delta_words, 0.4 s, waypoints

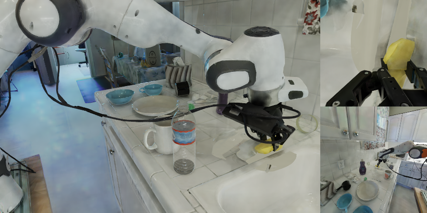R 303 372 562, 27 95 17, -55 0 84, 32. Camera 405, -2 38 92, 100 6 0

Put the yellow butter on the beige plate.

R left 3 up 47 near 1 tipleft 1 close 1
